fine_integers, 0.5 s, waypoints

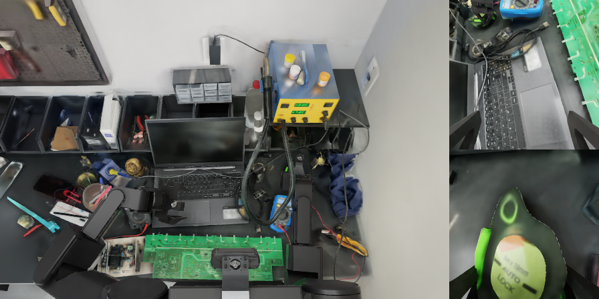R 488 -254 24, 56 -5 -82, -10 -99 -1, 67. L 337 146 173, 14 -73 -67, -91 17 -38, 84. Camera -22 20 1180, 49 -1 -87, -2 -100 0
48838,-25436,2376,29735,-1593,9223,6731,33683,14585,17257,14950,-21242,10590,8378

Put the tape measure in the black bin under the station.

49580,-25262,7427,29193,-1550,10841,5401,33673,14549,17219,14894,-21254,10676,8548
